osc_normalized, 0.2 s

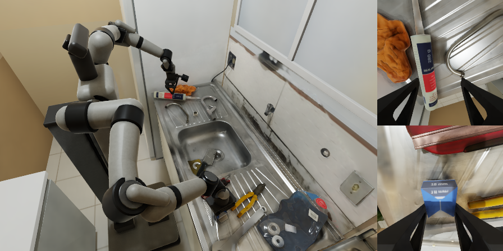R 354 -386 31, 3 -12 -99, 98 18 0, 44. L 368 418 112, 9 0 -100, -45 -89 -4, 71. Camera 127 -670 854, 22 68 -70, 95 -30 0

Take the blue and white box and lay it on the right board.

[0.001, -0.001, -0.042, 0.000, 0.000, 0.000, 0.27, -0.033, 0.123, -0.062, 0.118, 0.066, 0.080, -0.60]
